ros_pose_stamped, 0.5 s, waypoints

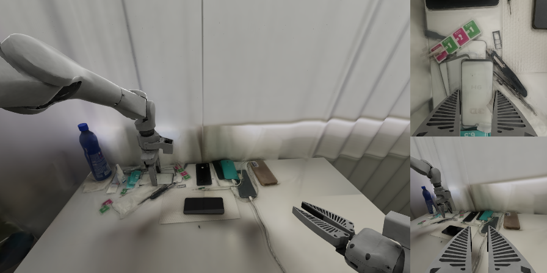R 163 -253 178, 84 48 -26, 45 -88 -17, 35. L 455 235 23, 1 1 -100, -100 -1 -1, 73. Base. Camera -115 22 588, 85 -2 -52, -2 -100 0
right_pose: {position: {x: 0.1629, y: -0.2530, z: 0.1784}, orientation: {x: -0.782, y: -0.136, z: -0.571, w: 0.208}}
right_gripper: {position: 0.0347}
left_pose: {position: {x: 0.4545, y: 0.2350, z: 0.0234}, orientation: {x: -0.710, y: 0.704, z: -0.001, w: 0.006}}
left_gripper: {position: 0.0731}
base: {forward: 0.0000, left: 0.0000, turn_left: 0.000}

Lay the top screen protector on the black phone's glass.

right_pose: {position: {x: 0.1628, y: -0.2527, z: 0.1781}, orientation: {x: -0.783, y: -0.135, z: -0.571, w: 0.208}}
right_gripper: {position: 0.0358}
left_pose: {position: {x: 0.4558, y: 0.2326, z: 0.0211}, orientation: {x: -0.710, y: 0.704, z: -0.003, w: 0.006}}
left_gripper: {position: 0.0730}
base: {forward: -0.0002, left: 0.0000, turn_left: 0.000}
